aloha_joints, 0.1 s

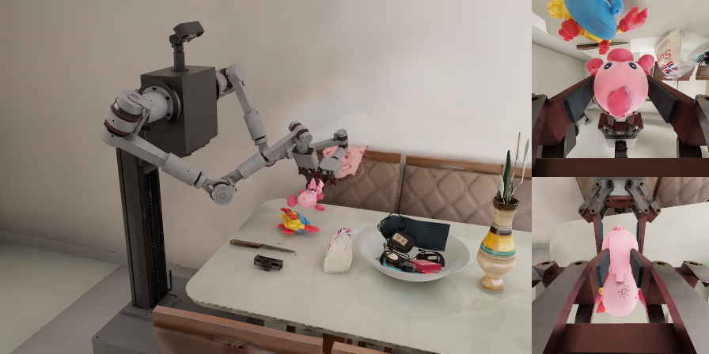R joints 144 -112 -115 -64 33 94 -37, 469 191 209, 9 55 -83, 99 -16 0, 27. L joints -117 -99 62 -83 -58 127 -93, 473 212 172, -15 -94 -29, 99 -16 0, 64. Camera 944 -1678 926, -32 88 -34, 94 34 0
[-2.033, -1.736, 1.086, -1.443, -1.007, 2.221, -1.617, 0.81, 2.521, -1.955, -2.012, -1.111, 0.573, 1.638, -0.641, 0.35]

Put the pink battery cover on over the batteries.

[-2.033, -1.736, 1.086, -1.443, -1.007, 2.221, -1.617, 0.28, 2.520, -1.954, -2.011, -1.112, 0.574, 1.636, -0.642, 0.51]
